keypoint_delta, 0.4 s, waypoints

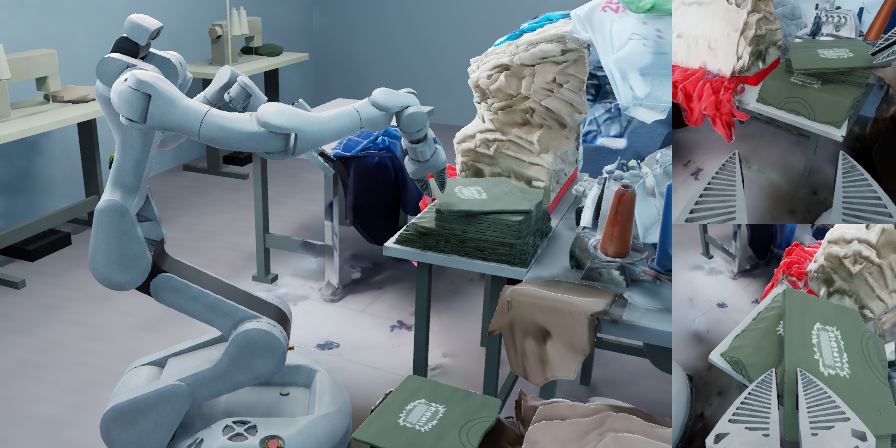R 263 620 1962, 29 77 57, 93 -37 3, 25. L -15 624 2211, 76 65 -1, -2 1 -100, 119. Base. Camera 806, 0 34 94, 100 0 0

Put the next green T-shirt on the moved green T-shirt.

R508510523496500500504497500 L500500500500500500500500500
